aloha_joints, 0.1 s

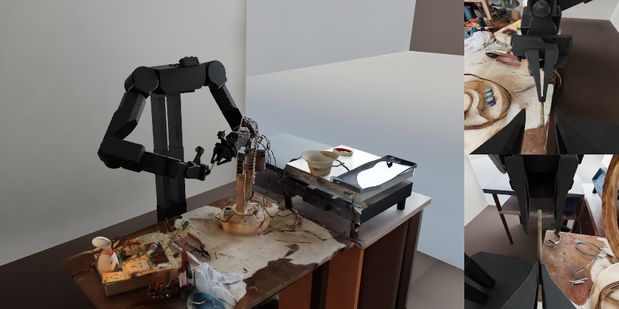R joints -32 41 56 -87 -29 61 -3, 311 -68 173, -18 92 -35, 98 19 0, 3. L joints 13 -25 -38 106 35 -38 -37, 305 -20 203, 17 -89 -42, -98 -18 -1, 32. Camera 1717 -1164 904, -70 62 -34, 66 75 0
[0.227, -0.436, -0.659, 1.852, 0.618, -0.662, -0.652, 0.32, -0.554, 0.708, 0.969, -1.516, -0.512, 1.065, -0.047, 0.03]

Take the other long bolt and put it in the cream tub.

[0.227, -0.429, -0.664, 1.850, 0.622, -0.655, -0.658, 0.14, -0.554, 0.708, 0.969, -1.516, -0.512, 1.065, -0.047, 0.00]
